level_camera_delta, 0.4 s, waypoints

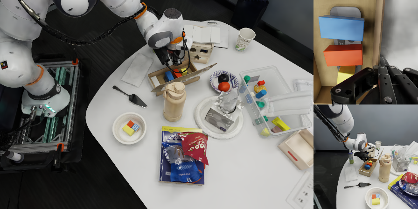R 99 890 720, 9 99 4, -42 0 91, 1. Camera 918, 0 88 47, 100 0 0

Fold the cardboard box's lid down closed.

R502499487499497502499
